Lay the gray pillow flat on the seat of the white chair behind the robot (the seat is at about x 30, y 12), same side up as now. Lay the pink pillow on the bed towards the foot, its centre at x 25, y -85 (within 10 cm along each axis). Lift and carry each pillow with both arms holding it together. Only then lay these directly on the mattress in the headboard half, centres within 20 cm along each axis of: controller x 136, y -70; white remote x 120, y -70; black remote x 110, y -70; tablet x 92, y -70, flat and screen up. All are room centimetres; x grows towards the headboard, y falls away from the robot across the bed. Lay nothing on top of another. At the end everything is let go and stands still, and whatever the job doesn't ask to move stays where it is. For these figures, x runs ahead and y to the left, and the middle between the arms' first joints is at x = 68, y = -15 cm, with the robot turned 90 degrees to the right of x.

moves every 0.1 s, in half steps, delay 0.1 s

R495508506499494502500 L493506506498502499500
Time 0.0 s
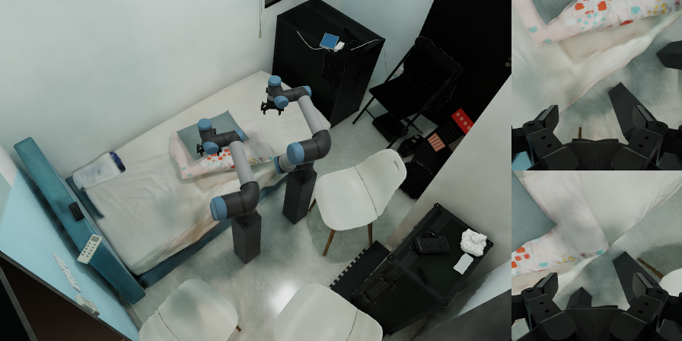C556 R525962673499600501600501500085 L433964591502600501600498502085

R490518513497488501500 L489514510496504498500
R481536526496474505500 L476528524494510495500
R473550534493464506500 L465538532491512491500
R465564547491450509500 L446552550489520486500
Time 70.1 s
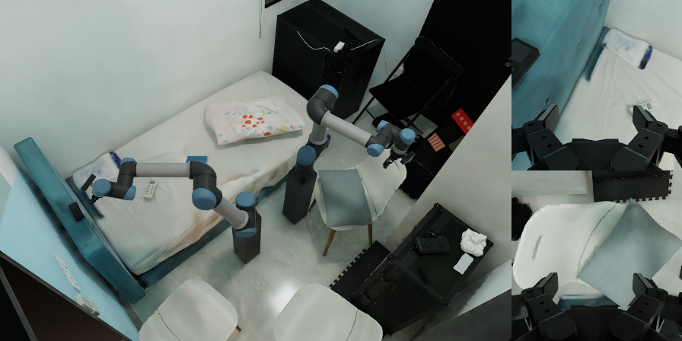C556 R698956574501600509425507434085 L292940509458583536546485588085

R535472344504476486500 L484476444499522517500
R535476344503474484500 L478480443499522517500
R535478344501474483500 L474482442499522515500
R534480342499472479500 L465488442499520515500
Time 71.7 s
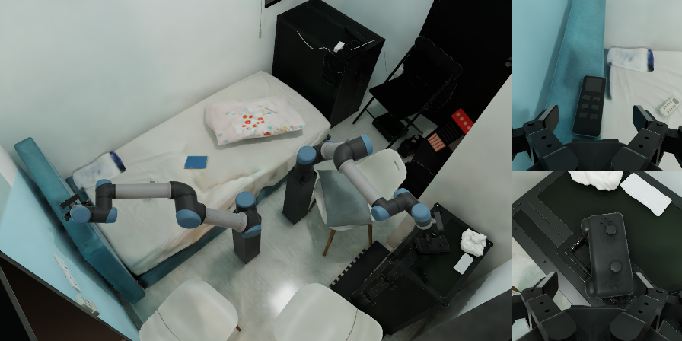C556 R726952462547588503500504400085 L272933483452573549572501570085

R531544472494494495500 L487514494
R518528495 L491514496
R514522498 L491512496
R506510501 L493510497
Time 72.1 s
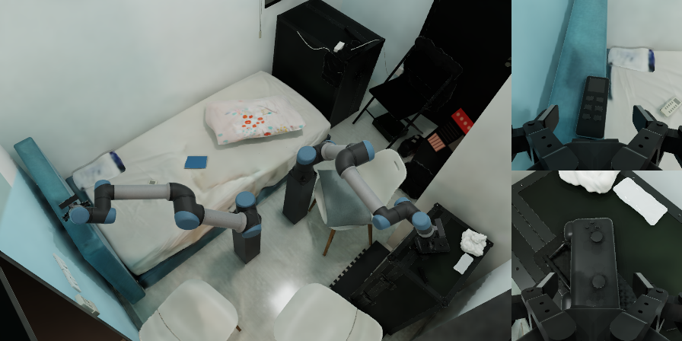C556 R731959457550586502504500400085 L270934483452573549572501570085

R504506502 L495508496
L497510496
L497510496
L496506498
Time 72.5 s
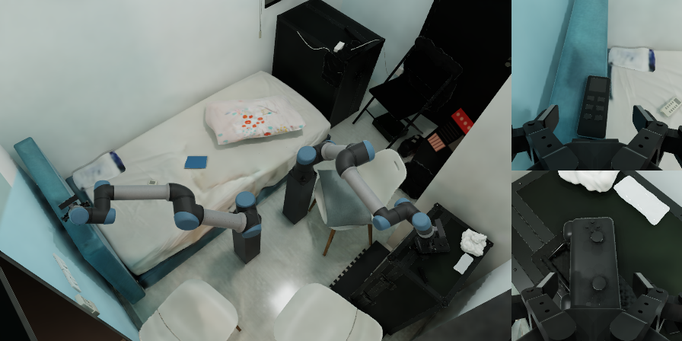C556 R731961457550586502504500400085 L270935482452573549572501570085

L498504499
hold
hold
hold
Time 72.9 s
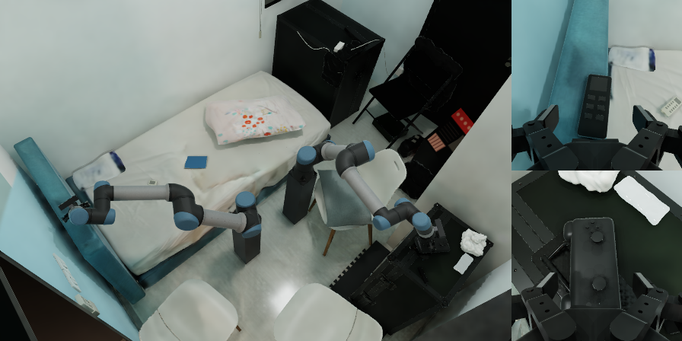C556 R731961457550586502504500400085 L269936482452573549572500570085

hold
R503502499 L496500503
R506506501500498500500 L495502506
R508510502 L491508509
R510514502500496500500 L490512513
R511518501 L487514514
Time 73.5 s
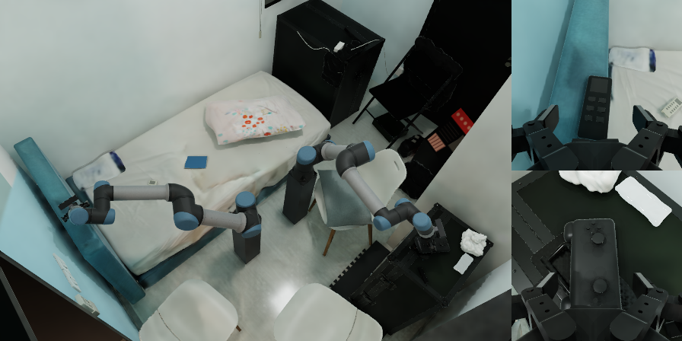C556 R732961457550586502505500400085 L269936483452573549571501570085

R513520501 L486516516
R511520501500498500500 L486520516
R511520501 L486518516
R511522501 L487520514
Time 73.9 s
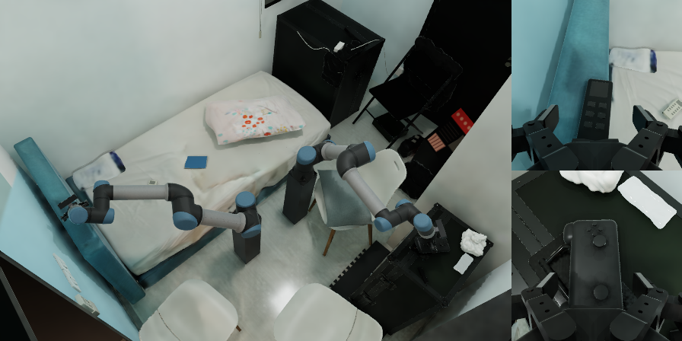C556 R734964458550586503507499400085 L267938485452573549571501570085

R511522501 L487522514
R511522501502498501500 L489522515
R509522500 L489522515
R511522501 L490524513
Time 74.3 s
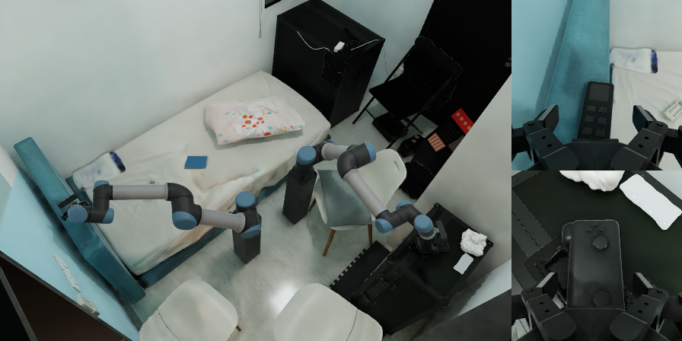C556 R736967458550586503507500400085 L265940487452573549571501570085

R511522501 L490524511
R511522501 L493526510
R509524500 L493526510
R509524500 L496526509
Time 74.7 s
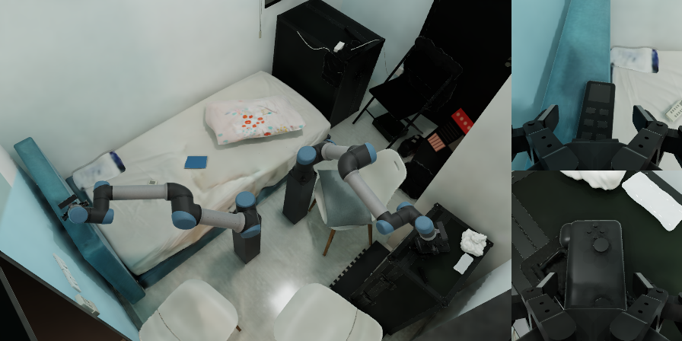C556 R738969458550586504508500400085 L263944488452573549571501570085

R509524500 L497520507
R509520500 L499516506
R506520501 L500512504
R504514500 L502506505
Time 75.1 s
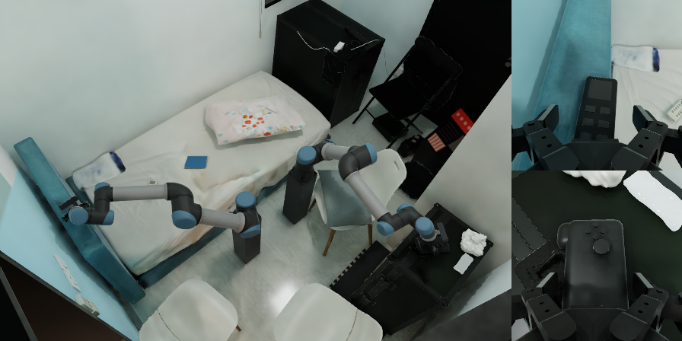C556 R740972458550586504508500400085 L263948489452573549571500570085

R503510499 L500500504
R501506498 L500496504
R500506500 L500496504
R500504500 L500498504
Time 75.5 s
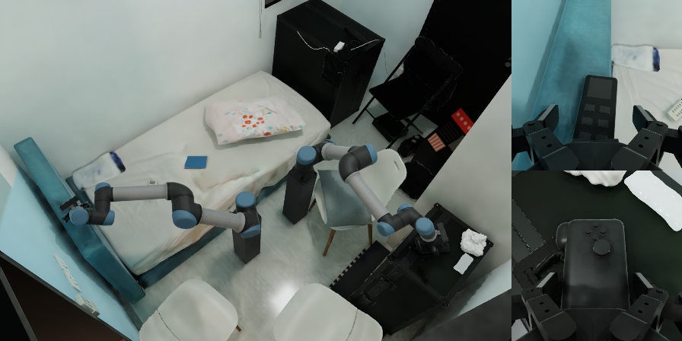C556 R740973458550586504508500400085 L263949489452573549571500570085

L500496504
L501496503
hold
hold
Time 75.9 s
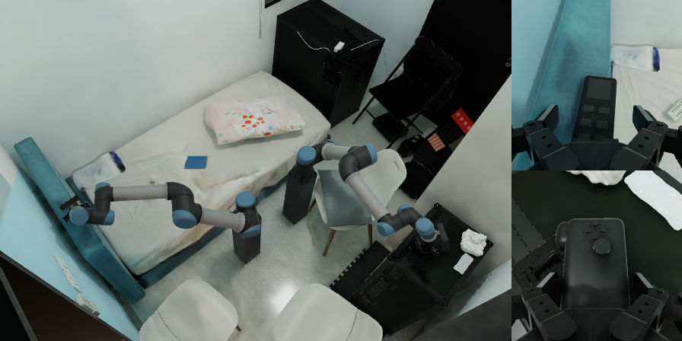C556 R740974458550586504508500400085 L263949489452573549571500570085

hold
hold
R500500500500500500460 L500500500500502500460
R500500500500500500460 L500500500500502500460
R500500500500500500460 L500502500500502500460
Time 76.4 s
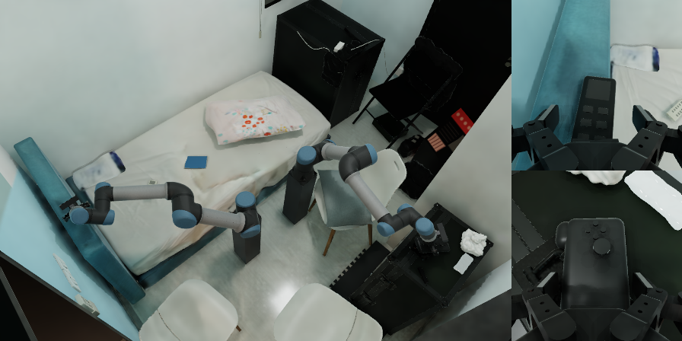C556 R740974458550586504508500400079 L263948489452573549572501570078

R500502500500500500460 L498504499500500500460
R500502500500500500460 L498504499500500500460
R500502500500500500460 L498502499500500500460
L500502500500500500460
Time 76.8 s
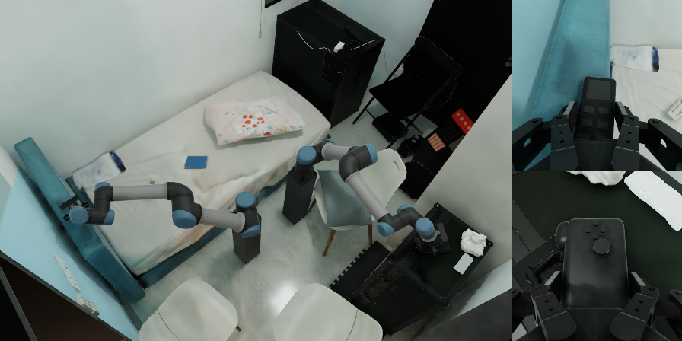C556 R740974458550586504508500400073 L263948489452573549572501569044

L500502500500500500460
hold
hold
hold
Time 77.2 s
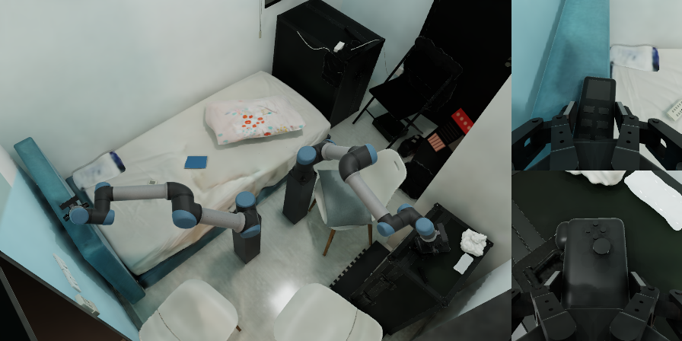C556 R740974458550586504508500400073 L263948489452573549572501569044

hold
R500496500 L500498500
R500492500 L500494500
R496476503 L502484501
R496464505 L502476501
R486442529501498503490 L515462509498502499490
R479426550501496503490 L526452519
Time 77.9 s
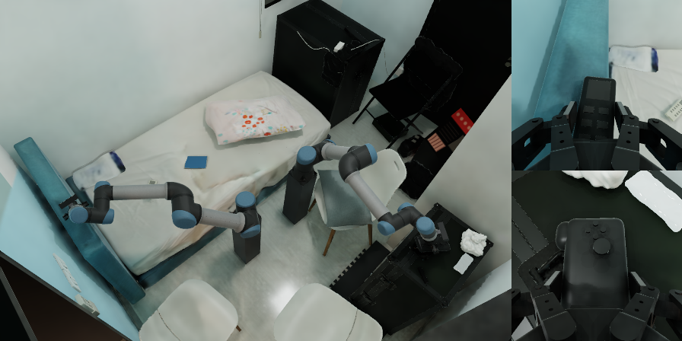C556 R739971459550587505508501400073 L264945489452573549572501569044

R466418601505490509490 L548456558496512498490
R460424638508486515490 L560464590496522498490
R454438673510482520490 L562488631493534497490
R455448680512480521490 L557502648493538497490
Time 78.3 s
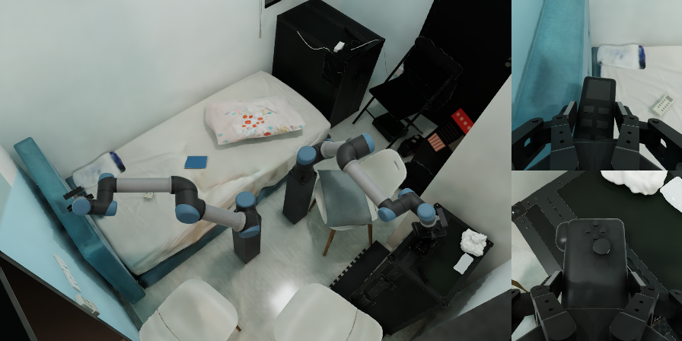C556 R733959478542590512514507401073 L272940501458575552578501562044

R454460684513480519490 L551530659494542495490
R453466686513478519490 L549542655496542494490
R451474685511478519490 L547564646499540493490
R450478686510476516490 L546576638499538493490
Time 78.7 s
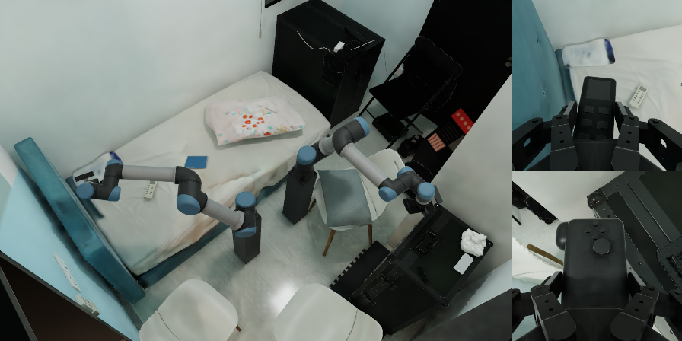C556 R725954512527593525525518405073 L281947528476578557592499540044

R447482683510476516490 L549592627501534494490
R445486684511474514490 L550598620501534494490
R443492683509474513490 L551604612503532495490
R443496683510474511490 L553608609503530495490
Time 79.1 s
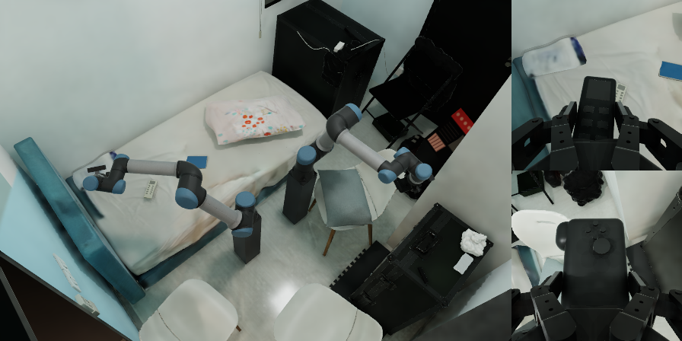C556 R715952545512593535537529412073 L290965551493579561598494519044

R439502681508474511490 L555616605504528495490
R437506681511472510490 L555616603504528495490
R434512679509472509490 L555616603504530495490
R435516677509472509490 L557618604504528497490
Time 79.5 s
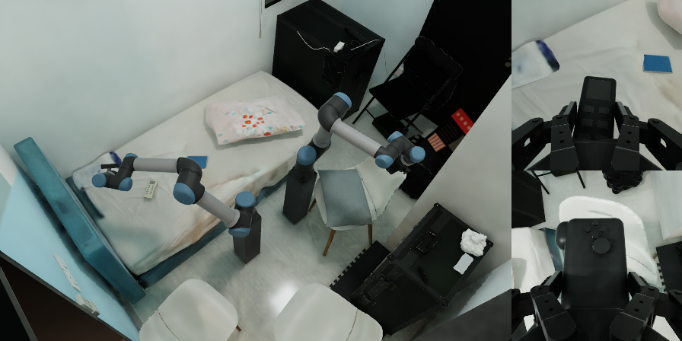C556 R704954579499591542549538421073 L300987570507578563600490501044

R429522674507470508490 L559620605503528499490
R426526673508470506490 L559620605504528500490
R418530669508470506490 L558618607504530500490
R417534669508470506490 L560618608505530503490
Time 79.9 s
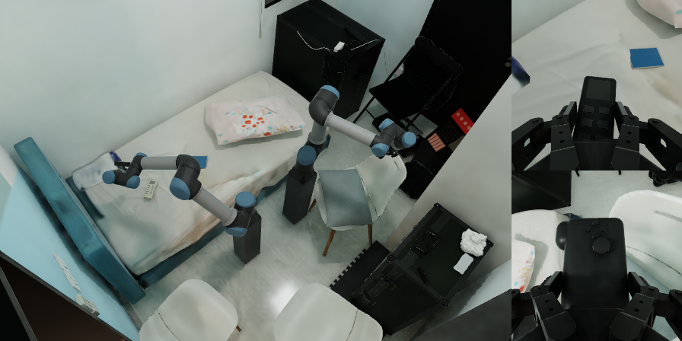C556 R691959611485588546560545434073 L310999589519576562598489482044

R410538663508468506490 L562616608505530504490
R407542660506466505490 L564616608505528504490
R398544651506466505490 L567614607506528505490
R393546649506464505490 L571616604506528505490
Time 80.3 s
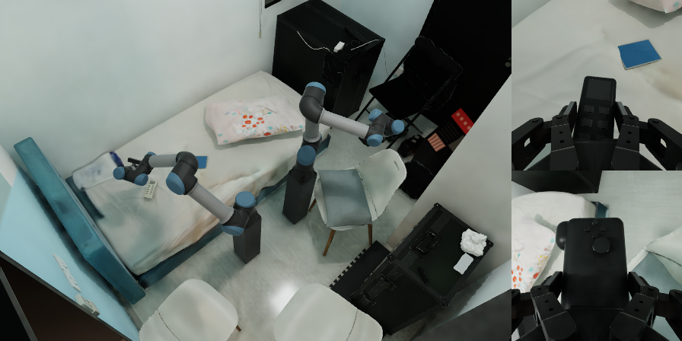C556 R675967640472584546570551450073 L321999609529575560593492464044

R385548641506464505490 L569620598506528505490
R381550636504464506490 L569624594506526505490
R372552628504464506490 L562628580506522505490
R366552621504462506490 L557630567506520505490
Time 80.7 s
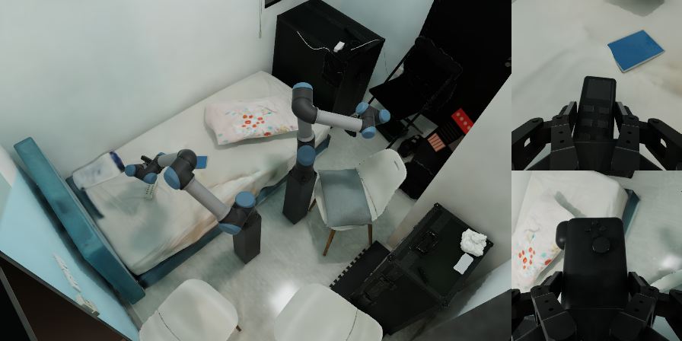C556 R654977666458581540577556469073 L333999626536574557586497449044

R356552609504460506490 L541616544504514502490
R353552601504460506490 L528598529504510502490
R346552589504460506490 L515570516
R342552583503462508490 L510556511
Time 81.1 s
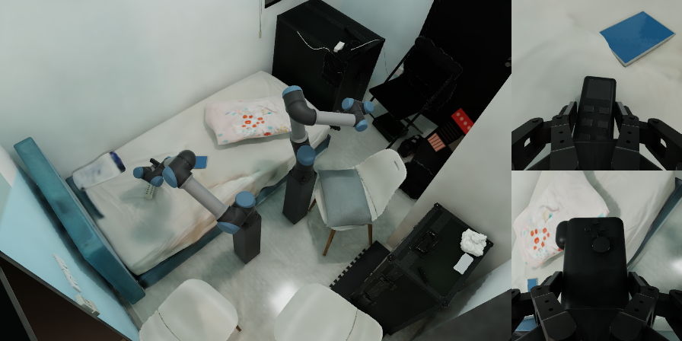C556 R627987686445578529579560490073 L341999634540573556581500442044

R333550570501460507490 L506540507
R331550560501460507490 L503532504
R327550545503458508490 L501520503
R324550537502460510490 L501516503
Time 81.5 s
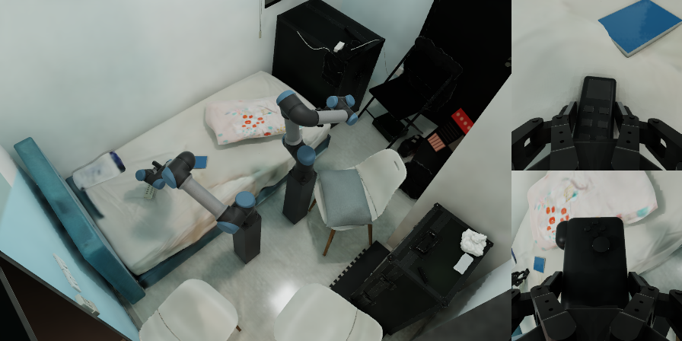C556 R597997698435575514576564511073 L342999635540573556581500442044

R321548524500460509490 L498508504
R321548515500460509490 L498502504
R321546500500460509490 L498498504502502501526
R319546490500460509490 L500498504500502500526
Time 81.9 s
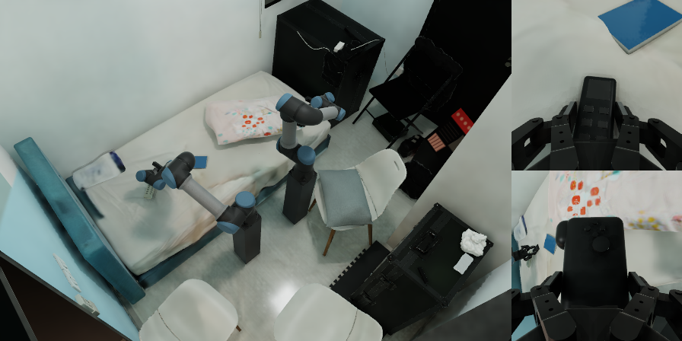C556 R564999702429571497567568530073 L342999635540573556581500441044

R320544478498460508490 L498498504500500500526
R322544470498458508490 L499500502500500500521
R323544459498458508490 L498484499502500501510
R326544452499458506490 L500470496
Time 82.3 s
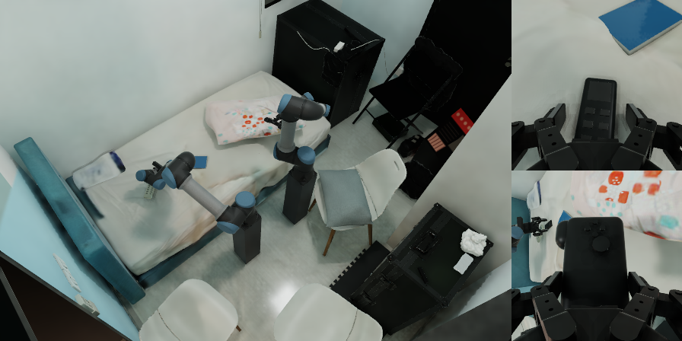C556 R531999698429567477553572545073 L342999635540573556581501441070

R328544444500458504490 L495438473498496499500
R332542439503458504490 L492418452495494497500
R334544431503456504490 L487402405493486497500
R337546428505456503490 L487400372490482498500
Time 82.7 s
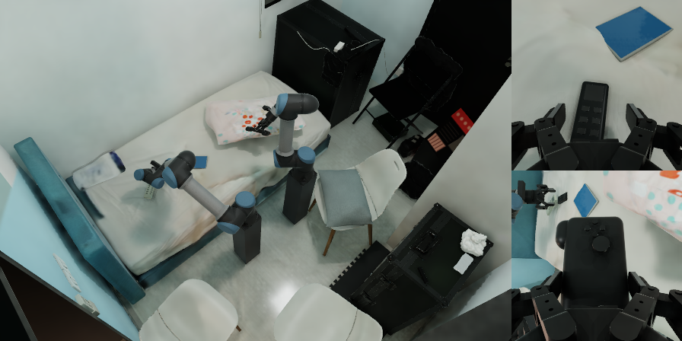C556 R500999687436565458537573558073 L341999629539573555582499443070

R340548423506456501490 L490408338488478497500
R341550421509458500490 L493416331488478497500
R342550417511458501490 L498426325488476497500
R343552415514458502490 L503428325489476499500
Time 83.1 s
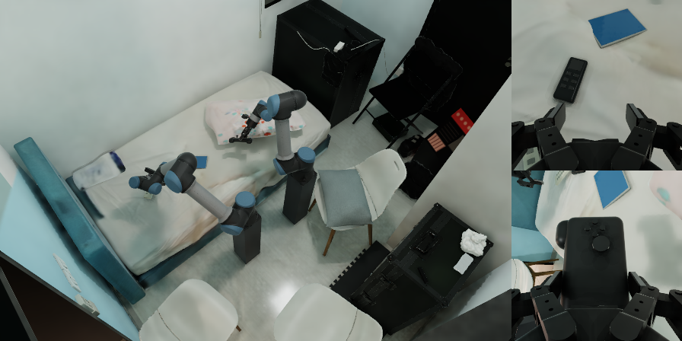C556 R470999673450567445519570568073 L340999601534576555589493455070

R344550414519458502490 L507428324488476501500
R345552412521460503490 L510426323488476503500
R344550409523462502490 L509420325489474506500
R345548407522464504490 L508418327488474507500
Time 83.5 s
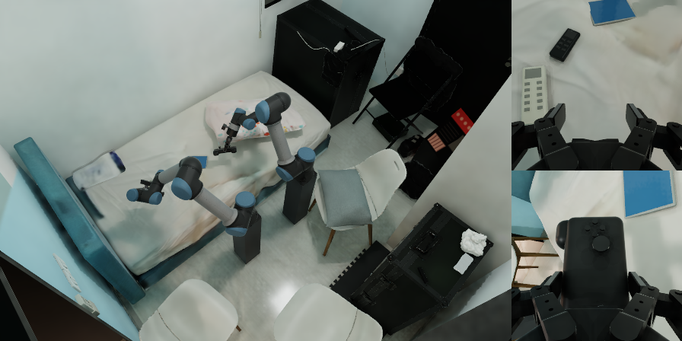C556 R442999656465573442499562578073 L341999569525580554595491470070

R346542405526466506490 L509414330489474510500
R349540403525468507490 L509414330489474510500
R351538395526472510490 L511412331488472512500
R350536390525474512490 L511414331487472514500
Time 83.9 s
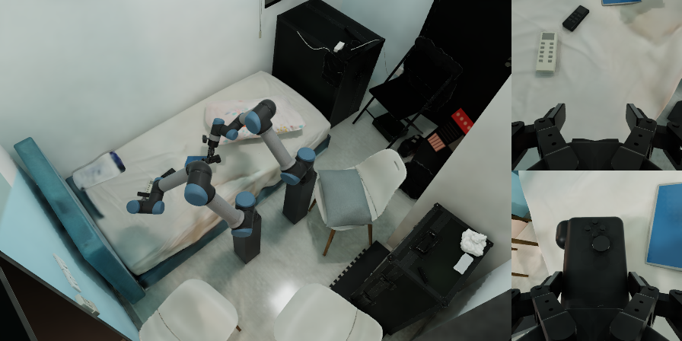C556 R414999638474581447479549585073 L342999538511585551599495486070

R355530386526476515490 L514414330486472516500
R357526382525476516490 L514414328486472516500
R363524374523478517490 L519416332484472515500
R365522368522480519490 L522420336483472517500
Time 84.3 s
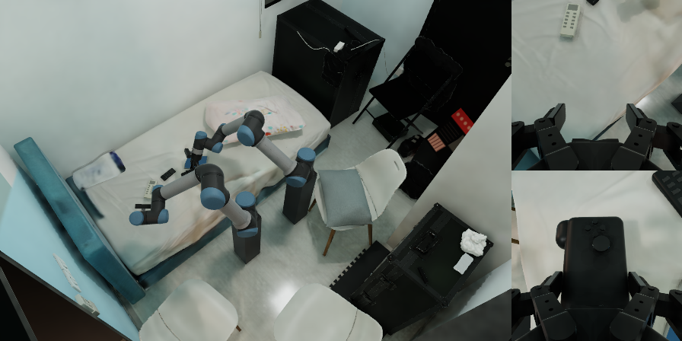C556 R388999617474587457462532587073 L344999507495590544600504504070

R372518363522484519490 L521430357486474516500
R376516360521484521490 L520438377488478512500
R382518356518486522490 L515458416492484507500
R385520355516486523490 L511468439493490506500
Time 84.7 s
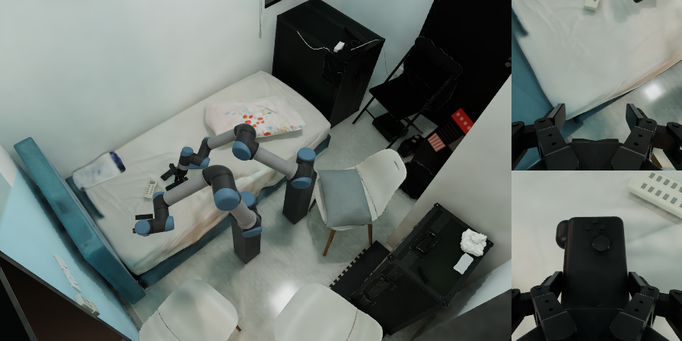C556 R364999592468588466449515585073 L348999483481592535597513519070

R397526370513490519490 L505482471496494503500
R409532387510494516490 L502488486
R438534429507498510490 L501492498
R457532460504498506490 L501494498
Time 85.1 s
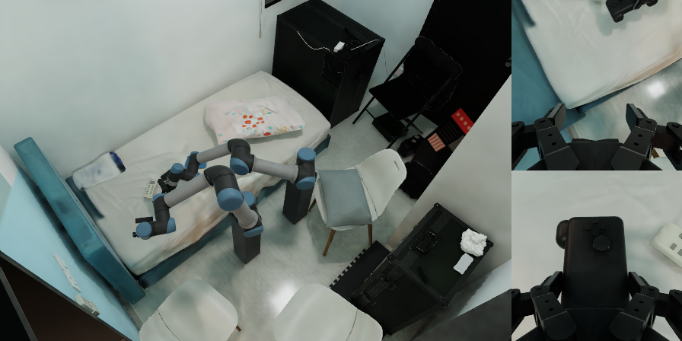C556 R346999569460587471444502583073 L349998477479592532596515522070

R481518489 L501494498
R491506496
R498496499
R498494499
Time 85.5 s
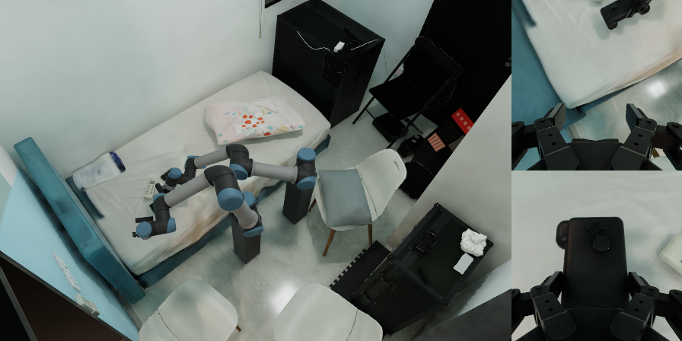C556 R343999566459587472443500582073 L349997477478592532596515522070

R497492501
R497494501
R496492500
R497492501
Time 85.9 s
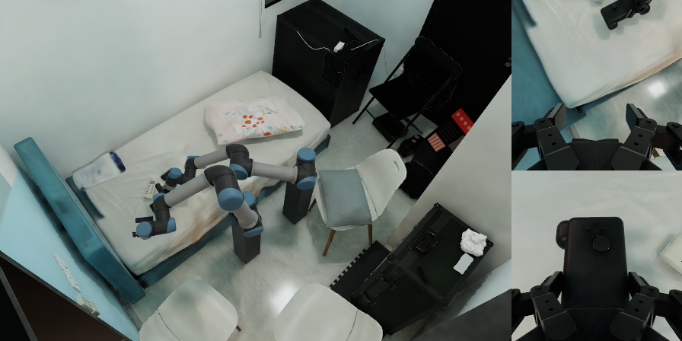C556 R343999566459587472443500582073 L349997477478592532596515522070

R497494501
R500496500
R498496499
hold
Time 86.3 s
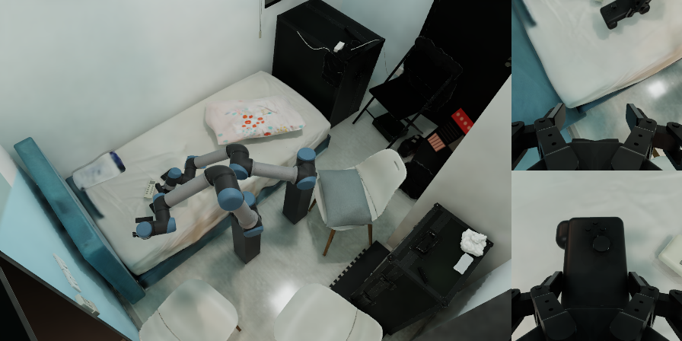C556 R343999566459587472443500582073 L349997477478592532596515522070

hold
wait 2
R500506500
R500510500
R500522500
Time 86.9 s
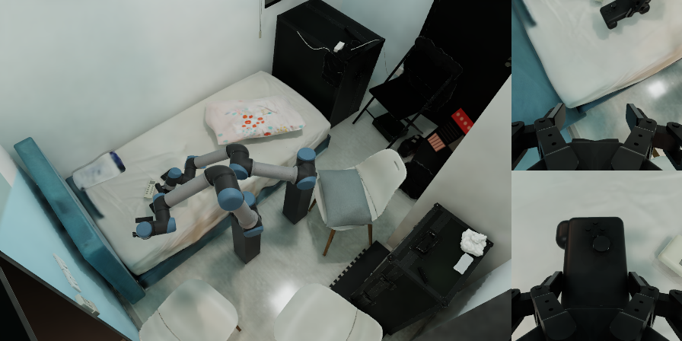C556 R343999566458586472443500582073 L349997477478592532596515522070

R502532501
R502540501
R502540501
R500536500
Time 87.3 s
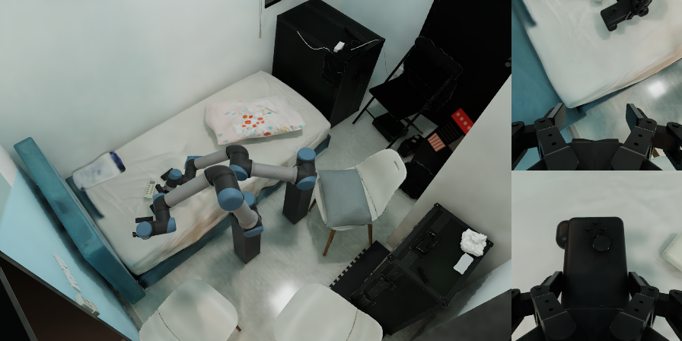C556 R342999566458586472443499582073 L349997477478592532596515522070

R502534501
R502526501
R502520501
R502512501
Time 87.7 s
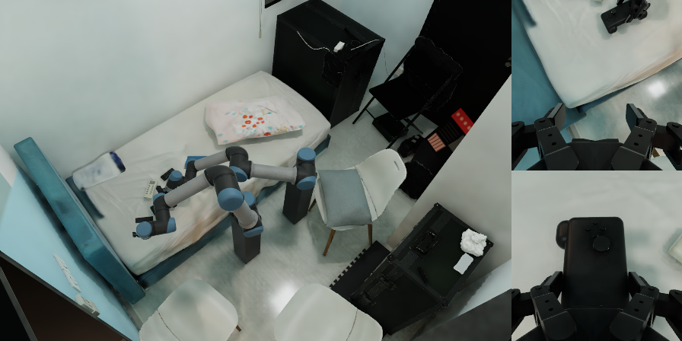C556 R342999566458586472443499582073 L349997477478592532596515522070

R502512501
R502510501500500500514
R502508501500500500512
R502508501500500500512
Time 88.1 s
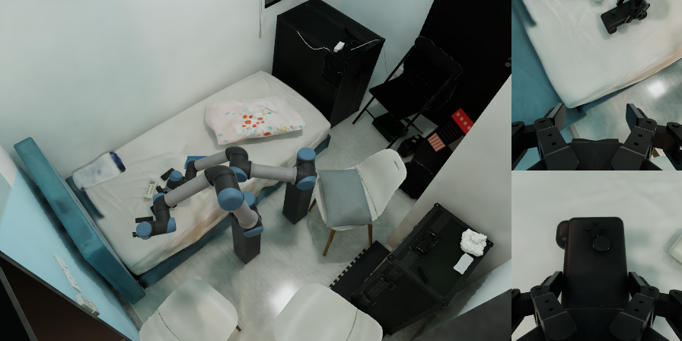C556 R342999566458586472443499582075 L349997477478592532596515522070

R504508502500500500508
R502506501
R502506501
hold
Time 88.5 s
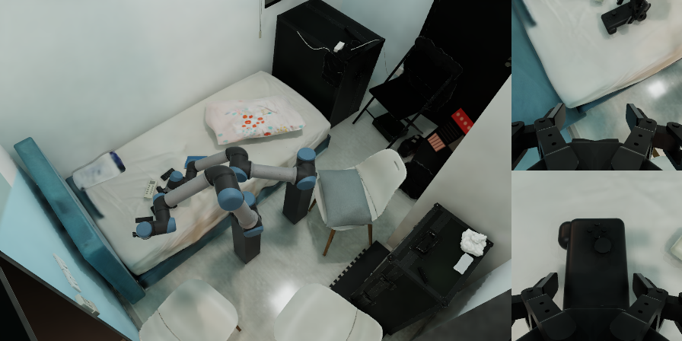C556 R343999566458586472443499582085 L349997477478592532596515522070

hold
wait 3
R505492504
R508480506
R518452513
